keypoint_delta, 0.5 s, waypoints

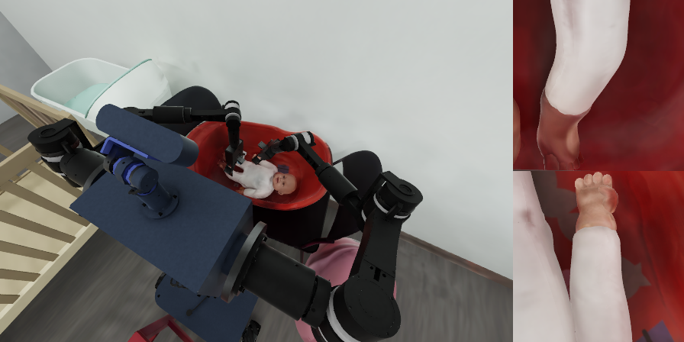R 18 860 672, -30 81 51, 67 -20 71, 84. L -113 898 597, -7 100 4, -49 0 -87, 76. Camera 1024, 0 84 54, 100 0 0

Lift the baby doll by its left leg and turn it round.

L493523514499498489502504497
